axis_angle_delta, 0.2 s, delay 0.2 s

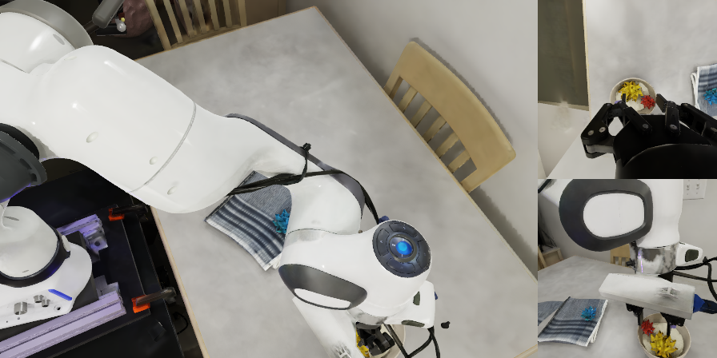R 498 -374 146, -1 -2 -100, -11 99 -2, 68. Camera 290 -465 931, 22 47 -85, 91 -42 0

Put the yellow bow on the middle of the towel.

position: 1.5 -1.9 -0.8; rotation: 0.56 -0.36 0.75 2.0; gripper: 6.8
